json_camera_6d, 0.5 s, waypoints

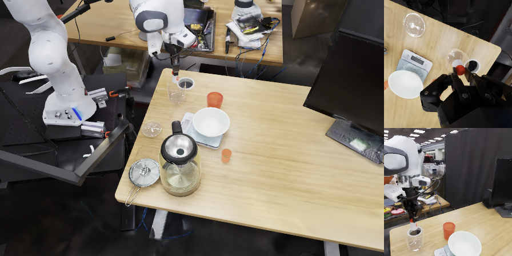R -73 -251 1197, 0 60 80, -15 -79 60, 28. Camera 974, 1 -61 -79
{"arm": {"position": [-0.073, -0.251, 1.197], "rotation": [-0.988, 0.120, -0.096, -0.154, -0.788, 0.597], "gripper": 0.028}}

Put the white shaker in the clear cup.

{"arm": {"position": [-0.072, -0.226, 1.234], "rotation": [-0.987, 0.122, -0.102, -0.159, -0.787, 0.596], "gripper": 0.000}}
